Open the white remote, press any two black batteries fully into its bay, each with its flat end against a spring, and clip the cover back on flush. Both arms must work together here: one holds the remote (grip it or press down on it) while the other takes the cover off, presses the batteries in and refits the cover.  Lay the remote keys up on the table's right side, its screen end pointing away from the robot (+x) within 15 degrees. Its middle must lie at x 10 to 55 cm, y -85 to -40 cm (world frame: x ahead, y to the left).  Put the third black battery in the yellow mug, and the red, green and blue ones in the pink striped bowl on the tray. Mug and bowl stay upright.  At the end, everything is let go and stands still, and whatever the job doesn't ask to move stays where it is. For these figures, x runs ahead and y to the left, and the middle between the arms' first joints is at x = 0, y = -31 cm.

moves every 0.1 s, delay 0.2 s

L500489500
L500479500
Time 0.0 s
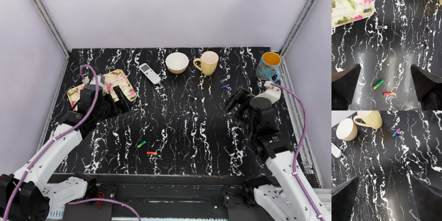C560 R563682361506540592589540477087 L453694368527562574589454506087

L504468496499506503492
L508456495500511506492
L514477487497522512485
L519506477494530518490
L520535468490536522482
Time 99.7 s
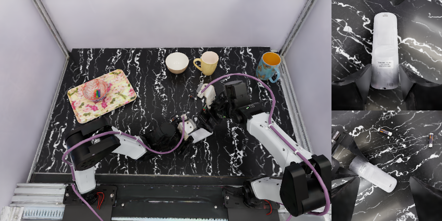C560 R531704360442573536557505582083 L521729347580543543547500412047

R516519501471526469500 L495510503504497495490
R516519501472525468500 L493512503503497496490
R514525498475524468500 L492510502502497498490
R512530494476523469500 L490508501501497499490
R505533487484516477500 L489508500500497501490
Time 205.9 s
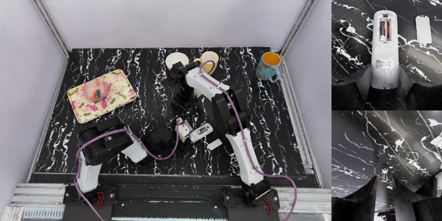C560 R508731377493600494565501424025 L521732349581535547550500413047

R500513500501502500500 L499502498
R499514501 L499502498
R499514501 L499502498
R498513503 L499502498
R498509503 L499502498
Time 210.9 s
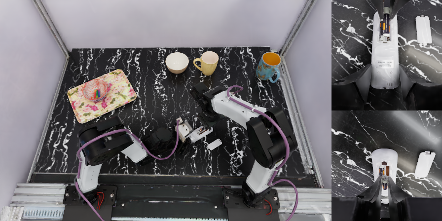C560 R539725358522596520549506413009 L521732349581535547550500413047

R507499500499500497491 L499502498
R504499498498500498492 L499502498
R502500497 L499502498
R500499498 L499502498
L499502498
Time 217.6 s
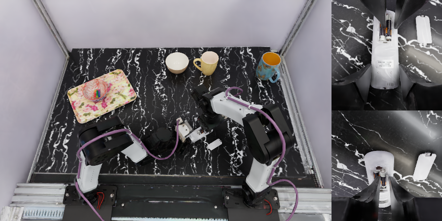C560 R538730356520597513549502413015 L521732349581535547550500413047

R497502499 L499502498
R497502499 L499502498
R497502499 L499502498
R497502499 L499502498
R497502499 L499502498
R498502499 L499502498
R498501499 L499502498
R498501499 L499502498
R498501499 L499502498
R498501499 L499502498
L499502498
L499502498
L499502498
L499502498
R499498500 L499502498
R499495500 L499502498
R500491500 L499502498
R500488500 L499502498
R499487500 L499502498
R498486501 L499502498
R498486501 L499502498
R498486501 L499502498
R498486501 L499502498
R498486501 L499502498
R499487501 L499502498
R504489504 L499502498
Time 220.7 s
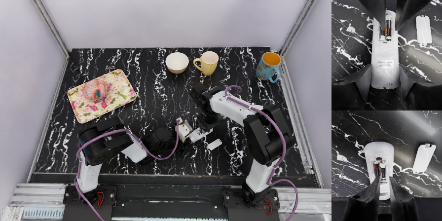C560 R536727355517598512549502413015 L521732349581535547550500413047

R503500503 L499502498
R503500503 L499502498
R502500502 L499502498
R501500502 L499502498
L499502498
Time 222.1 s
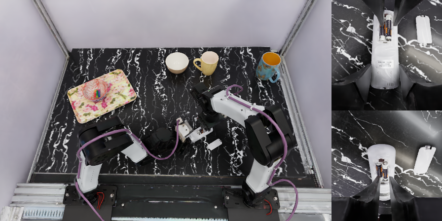C560 R537726356518597514549503413015 L521732349581535547550500413047

R501516498 L499502498
R502516496 L499502498
R503516494 L499502498
R503515493 L499502498
R503515493497500499500 L499502498
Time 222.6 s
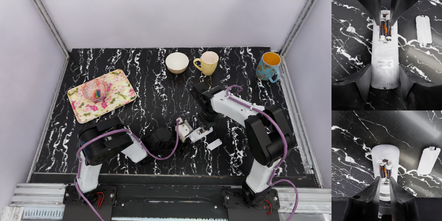C560 R537727357517597516549505413015 L521732349581535547550500413047

R503514494497500499500 L499502498
R502510496 L499502498
R500504499 L499502498
R500503499 L499502498
R500503499 L499502498
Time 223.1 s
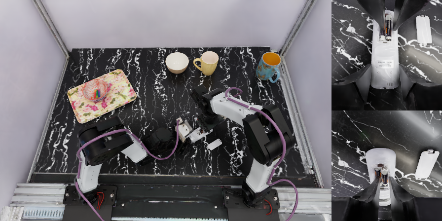C560 R537730356518597514549504413015 L521732349581535547550500413047

R500502499 L499502498
R500502499 L499502498
R500502499 L499502498
R500502499 L499502498
R500502499 L499502498
R500502499 L499502498
R500502499 L499502498
R500502499 L499502498
R500502499499500500485 L499502498
R500502499499500500485 L499502498
R500502500500500500491 L499502498
R500502499500500500492 L499502498
R500502498499500500492 L499502498
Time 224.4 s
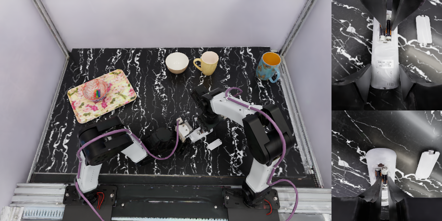C560 R537730356518597514549503413008 L521732349581535547550500413047

R500502498499500500492 L499502498
R496502496 L499502498
R491501494499499502492 L499502498
R487501491498499503492 L499502498
R484501490497498504492 L499502498
R484501490497498504492 L499502498
R485501491498499504492 L499502498
R486501491498499504492 L499502498
R486501491498499504492 L499502498
R486501491498499504492 L499502498
R486501491498499504492 L499502498
R486501491498499504492 L499502498
R486501491498499504492 L499502498
R486502491498499504492 L499502498
R486504491498499504492 L499502498
R486504491496499506492 L499502498
R486504491494498509492 L499502498
R485505491493498511492 L499502498
R485505491491498514492 L499502498
R484505490490498515493 L499502498
R484505490491498515493 L499502498
R484505490491498515493 L499502498
R485505491491498514493 L499502498
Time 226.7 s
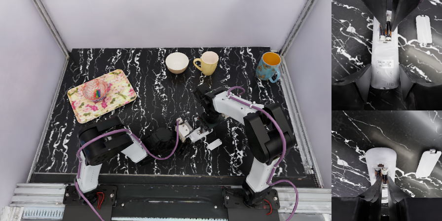C560 R537730356509599509548503413008 L521732349581535547550500413047

R486505491493497512493 L499502498
R486504491494497509493 L499502498
R490504493496498506493 L499502498
R493504496497498505493 L499502498
R497504498497499504493 L499502498
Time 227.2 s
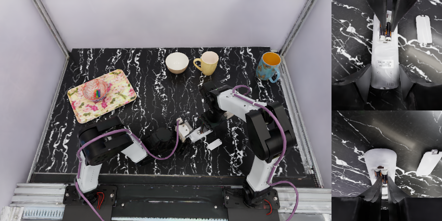C560 R537730356501600505548503412008 L521732349581535547550500413047

R500503500498500503493 L499502498
R499503500 L499502498
R498503499 L499502498
R498503499 L499502498
R497503499 L499502498
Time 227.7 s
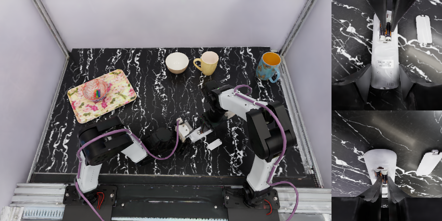C560 R537731356498600503547504412008 L521732349581535547550500413047

R497503499 L499502498
R498503499 L499502498
R498503499 L499502498
R498503499 L499502498
R497503499 L499502498
R497503499 L499502498
R498503499 L499502498
R498503499 L499502498
R497503499 L499502498
R497503499500499500514 L499502498
R498503499500499500511 L499502498
R498503499500499500509 L499502498
R499504497 L499502498
R499503496 L499502498
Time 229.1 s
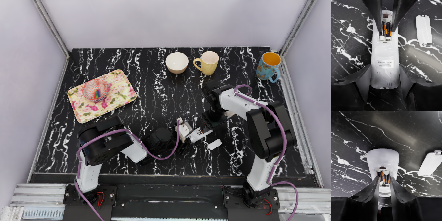C560 R536730357497600504548505412018 L521732349581535547550500413047

R499503496 L499502498
R499503496 L499502498
R499503496 L499502498
R500497497 L499502498
R501491497 L499502498
R500486495499499498500 L499502498
R497482494500499497500 L499502498
R497482495500499497500 L499502498
R499483496 L499502498
R499483496 L499502498
R496483500 L499502498
R495483502 L499502498
R495483502 L499502498
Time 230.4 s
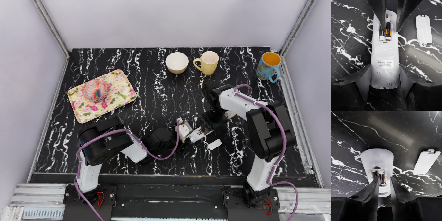C560 R537730355499600501548502412018 L521732349581535547550500413047

R495484502 L499502498
R496487503 L499502498
R498490502 L499502498
R499493503 L499502498
R499497502 L499502498
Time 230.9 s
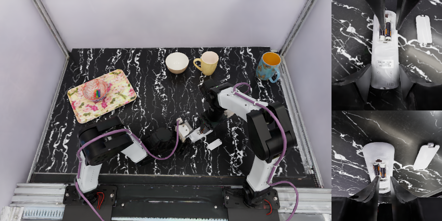C560 R536727355500600503548502413018 L521732349581535547550500413047

L499502498
L499502498
L499502498
R500502501500500500492 L499502498
R501503502501500500492 L499502498
R501504502501500499490 L499502498
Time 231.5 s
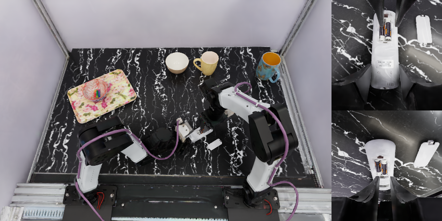C560 R536726355500600503548503412013 L521732349581535547550500413047

R502505503501499499495 L499502498
R502505503 L499502498
R501505502 L499502498
R501508502 L499502498
R501511502 L499502498
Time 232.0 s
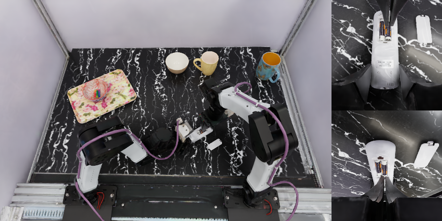C560 R536726356500600504548503412002 L521732349581535547550500413047

R501513501 L499502498
R502516500 L499502498
R502516498 L499502498
R503516496 L499502498
R505518494497499498500 L499502498
R506521492496500497500 L499502498
R507523491495500497500 L499502498
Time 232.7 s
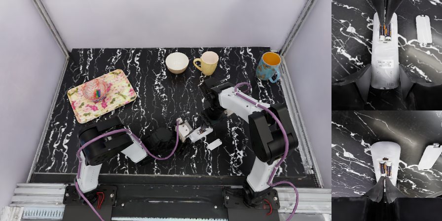C560 R536726357500600507548506413002 L521732349581535547550500413047

R507524491495499497500 L499502498
R506522492495499497500 L499502498
R506519492496499497500 L499502498
R505517493496499498500 L499502498
R505516493496500498500 L499502498
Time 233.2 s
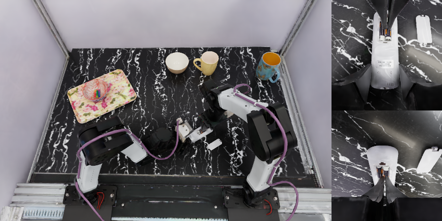C560 R536729356501600505548504412002 L521732349581535547550500413047

R505515493496499498500 L499502498
R505515493496499498500 L499502498
R504514494496499498500 L499502498
R504510495497500499500 L499502498
R503505496498500499500 L499502498
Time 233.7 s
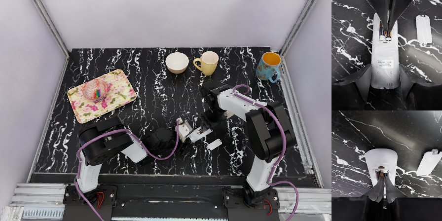C560 R537730356501600505548504412002 L521732349581535547550500413047

R502500496 L499502498
R500495496499499500500 L499502498
R499490497 L499502498
R497486498 L499502498
R496481497 L499502498
R496482497 L499502498
R495482498 L499502498
R495483502 L499502498
R495483504503500502500 L499502498
R495483505503500502500 L499502498
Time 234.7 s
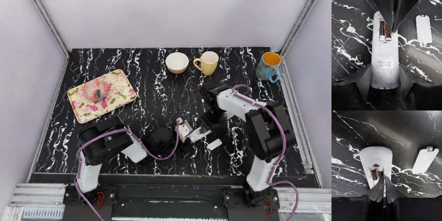C560 R537730354502600501549500413002 L521732349581535547550500413047

R495483506504500502500 L499502498
R495484505504500502500 L499502498
R496487503503500502500 L499502498
R498492501 L499502498
R499498500 L499502498
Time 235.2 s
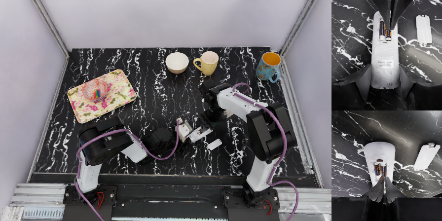C560 R536726355501600505549504413002 L521732349581535547550500413047

L499502498
R500502500 L499502498
R500502500 L499502498
R500502500 L499502498
R500502500 L499502498
R500502500 L499502498
L499502498
R500502500 L499502498
L499502498
R500493500500501500505 L499502498
R500484500500501500505 L499502498
R515479490500501497518 L499502498
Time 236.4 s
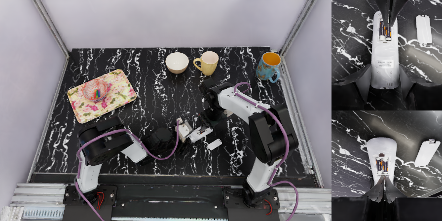C560 R536725355501600505549504413002 L521732349581535547550500413047

R529475480502500495517 L499502498
R545484468502500491530 L499502498
R558497459502500488519 L499502498
R548519467500499488518 L499502498
R533533479499498490505 L499502498
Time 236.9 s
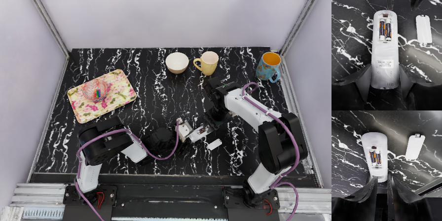C560 R545719347504600508547505412037 L521732349581535547550500413047

R517535493499497494500 L499502498
R509533502501497496500 L499502498
R507523505502498497500 L499502498
R506515505502498497500 L499502498
R507509504502499497500 L499502498
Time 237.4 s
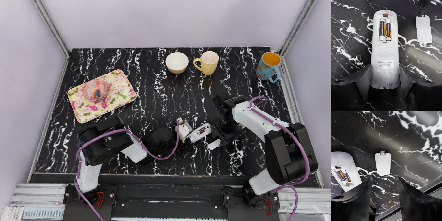C560 R549728343508599506548501412041 L521732349581535547550500413047

R508508502501499497500 L499502498
R508508500500499496500 L499502498
R508508499500499496500 L499502498
R507507498499499497500 L499502498
R505505499 L499502498
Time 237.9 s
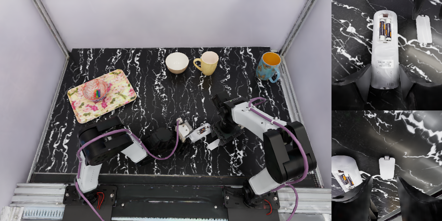C560 R550729343510599507549502413041 L521732349581535547550500413047

R503502500 L499502498
L499502498
L499502498
L499502498
L499502498
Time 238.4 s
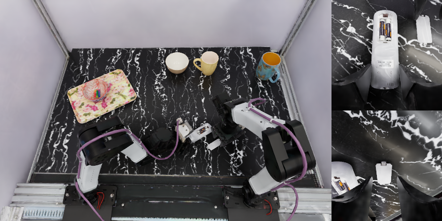C560 R551730343511599507549501413041 L521732349581535547550500413047

R499502500 L499502498
R499506500 L499502498
R499509500 L499502498
R499511499 L499502498
R499511501 L499502498
R498510502501501500500 L499502498
R498510502 L499502498
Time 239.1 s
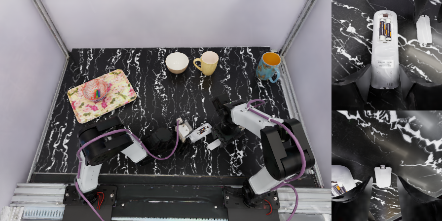C560 R551733343511599506549500413041 L521732349581535547550500413047

R498510502 L499502498
R498507502 L499502498
R498504501 L499502498
R499503500 L499502498
R499503500 L499502498
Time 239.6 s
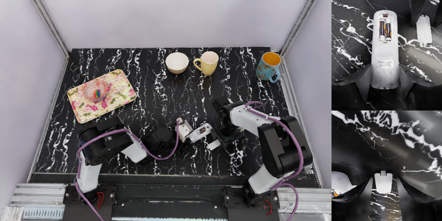C560 R551735343511599507549500413041 L521732349581535547550500413047

R498503500 L499502498
R498503500 L499502498
R499503500 L499502498
R499503500 L499502498
R499503500501501500478 L499502498
R499503500501501500478 L499502498
R499503499500501500483 L499502498
R499501500500501500493 L499502498
R499501500501501500493 L499502498
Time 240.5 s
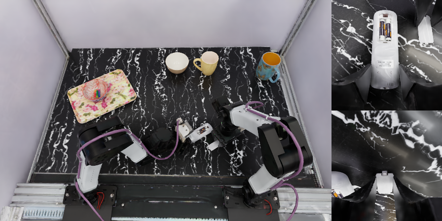C560 R551735343511599507549500413026 L521732349581535547550500413047

R499501500500501500493 L499502498
R499501500 L499502498
R499501500 L499502498
R499501500 L499502498
R499501500 L499502498
R498501500 L499502498
L499502498
L499502498
L499502498
L499502498
L499502498
L499502498
L499502498
L499502498
R500491500 L499502498
R500481500 L499502498
R498463503 L499502498
R495445506 L499502498
R481443523 L499502498
R471451533501500499490 L499502498
R466473534498499497490 L499502498
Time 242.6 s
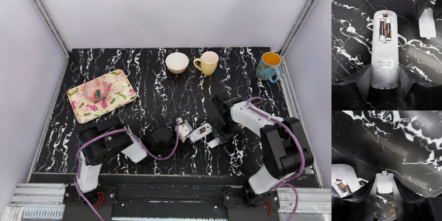C560 R549723349511599510548503412026 L521732349581535547550500413047

R467493530496500496490 L499502498
R481506514495501496490 L499502498
R492509504497501497490 L499502498
R498508499 L499502498
R499508499 L499502498
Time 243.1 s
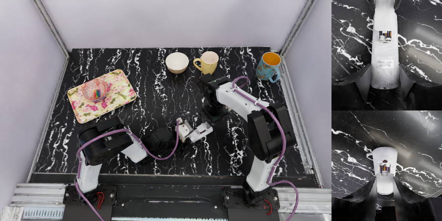C560 R540724359514599506549499413026 L521732349581535547550500413047

R499507499 L499502498
R498505498 L499502498
R498501499 L499502498
R498499499 L499502498
R498499499 L499502498
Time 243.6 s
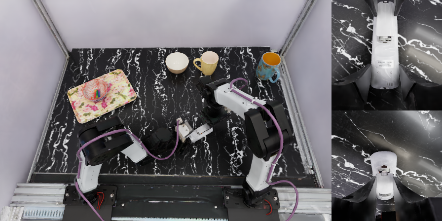C560 R540726359514599506549498413026 L521732349581535547550500413047

R498499498 L499502498
R498499498 L499502498
R499499498500500500504 L499502498
L499502498
R501499499500500500490 L499502498
L499502498
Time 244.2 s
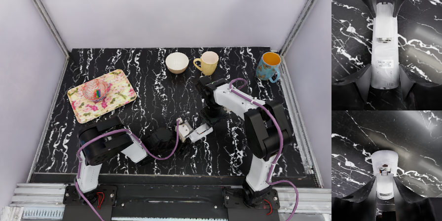C560 R539726359515599507549499413026 L521732349581535547550500413047

L499502498
R500498500500500500504 L499502498
R500500500 L499502498
R500503500500500500490 L499502498
R500505500 L499502498
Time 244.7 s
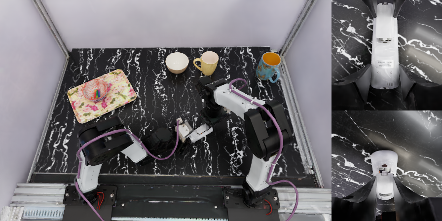C560 R539726359515599506549498413026 L521732349581535547550500413047

R499506500 L499502498
R498507501500500500504 L499502498
R498508502 L499502498
R498507502500500500490 L499502498
R499507502 L499502498
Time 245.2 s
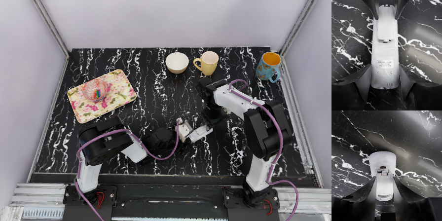C560 R539727358515599506549498413026 L521732349581535547550500413047

R499505502 L499502498
R499505502499500500504 L499502498
R499504501 L499502498
R499504501499500500490 L499502498
R499503502 L499502498
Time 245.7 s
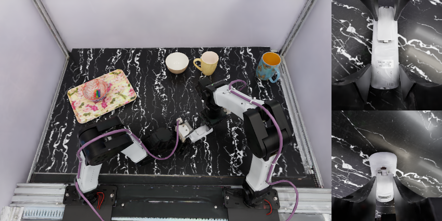C560 R539728358515599506549498413026 L521732349581535547550500413047

R498501502 L499502498
R498500502 L499502498
R499500502 L499502498
R499500501 L499502498
R500499501500500500504 L499502498
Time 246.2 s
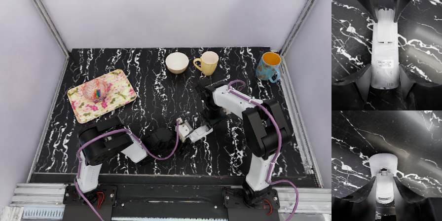C560 R539729358515599506549498413026 L521732349581535547550500413047

L499502498
R500498500500500500490 L499502498
R500498500 L499502498
R500498500 L499502498
R500498500 L499502498
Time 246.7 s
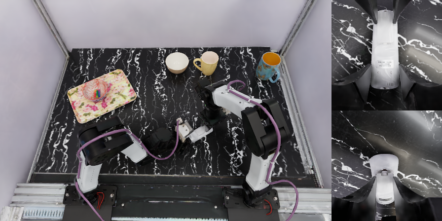C560 R539729359515599505549497413026 L521732349581535547550500413047

R500498500500500500514 L499502498
R500498500500500500514 L499502498
R500498500500500500513 L499502498
L499502498
L499502498
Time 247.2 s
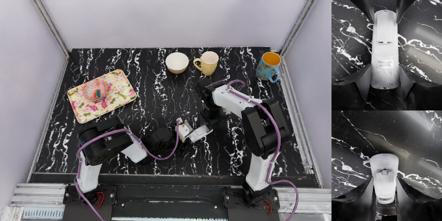C560 R539729359515599505549497413039 L521732349581535547550500413047

L499502498
L499502498
R499495500501500501500 L499502498
R497491499501500503500 L499502498
R496486498502500504500 L499502498
R494482498503500505500 L499502498
R494482499503500505500 L499502498
R494485500502500505500 L499502498
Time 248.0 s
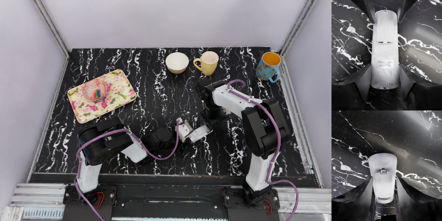C560 R539727358515599505549497413040 L521732349581535547550500413047

R495489500502500505500 L499502498
R495493499501500504500 L499502498
R496493499501500504500 L499502498
R496493499501500503500 L499502498
R497494499501500503500 L499502498
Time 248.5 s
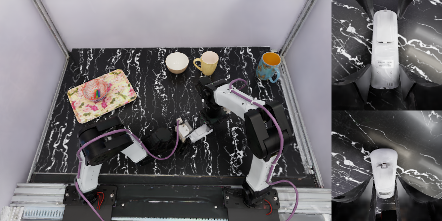C560 R538726358513599506549499413040 L521732349581535547550500413047

R498496499 L499502498
R499498499 L499502498
L499502498
R501502499 L499502498
R501502499 L499502498
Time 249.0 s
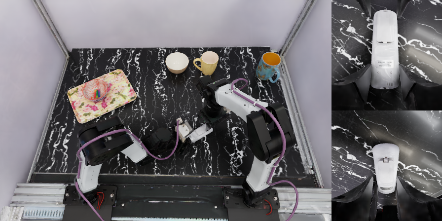C560 R537724358510599508549502413040 L521732349581535547550500413047

R501502499 L499502498
R501502499 L499502498
R501502499 L499502498
R501502499 L499502498
R501502499 L499502498
R501502499 L499502498
R501503499500499499481 L499502498
R501504499500499499481 L499502498
R501507499499499499474 L499502498
R501509500500499499487 L499502498
R501514501500500499491 L499502498
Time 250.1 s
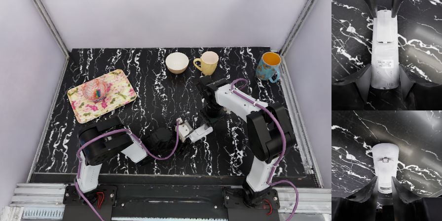C560 R538724358510599507549501413014 L521732349581535547550500413047

R501518501 L499502498
R500521503 L499502498
R499523504 L499502498
R499519505 L499502498
R499514505 L499502498
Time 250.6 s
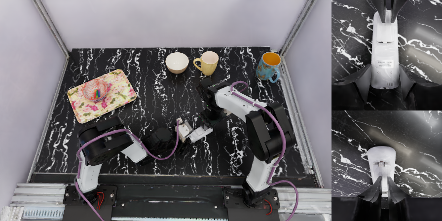C560 R538728357510599506549500413009 L521732349581535547550500413047

R499511504 L499502498
R500510503 L499502498
R500510503 L499502498
R500510503 L499502498
R500510502 L499502498
R500507502 L499502498
R500507502 L499502498
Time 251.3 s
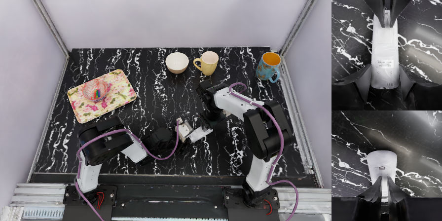C560 R538729357510599506549500413008 L521732349581535547550500413047

R500507502 L499502498
R500507502 L499502498
R500507502 L499502498
R500500502 L499502498
R500493502 L499502498
R500487502 L499499498
R499480501 L499497498
R499481503 L499495498
R499482502 L499493498
R500485501 L500494498
R500486500 L501494498
R500486500 L502494499
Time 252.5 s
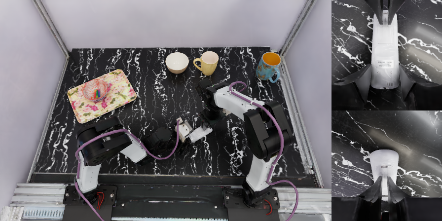C560 R538728358510599506549501413008 L520732349581536547550501413047

R500486501 L502493499
R500487501 L502493499
R500490500 L503493499
R500493499 L503493499
R499495499 L504494500
